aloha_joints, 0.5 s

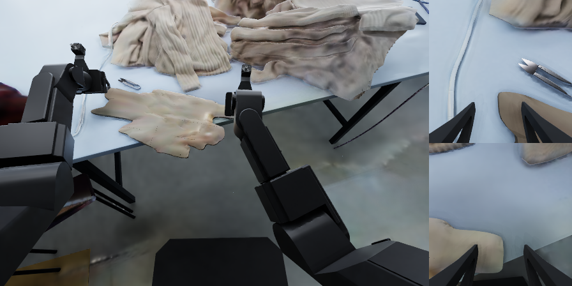R joints -22 -7 22 -80 5 -28 66, 640 -68 36, 63 -6 -78, -9 -100 0, 55. L joints 39 -23 1 48 17 -13 -51, 738 415 40, 63 2 -78, 4 -100 1, 56. Torso joints 60. Base. Camera 220 27 507, 51 -1 -86, -2 -100 0
[0.684, -0.395, 0.021, 0.846, 0.295, -0.231, -0.895, 0.56, -0.381, -0.126, 0.382, -1.396, 0.090, -0.481, 1.145, 0.55, 0.060, 0.000, 0.000, 0.000]

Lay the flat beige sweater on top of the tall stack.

[0.713, -0.376, -0.003, 0.741, 0.271, -0.219, -0.842, 0.56, -0.407, -0.111, 0.434, -1.323, 0.021, -0.551, 1.095, 0.56, 0.060, 0.000, 0.000, 0.000]
